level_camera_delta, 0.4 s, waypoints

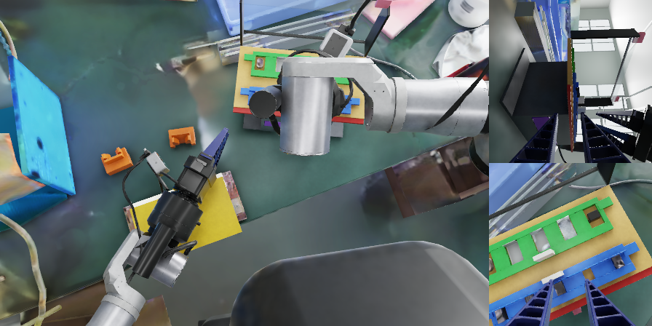R 134 745 331, 21 83 51, 87 8 -48, 34. L -42 813 262, 44 0 90, 0 -100 0, 27. Camera 919, 0 97 24, 100 0 0

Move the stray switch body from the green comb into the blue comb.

R523510525502551509499 L500500500500500500501
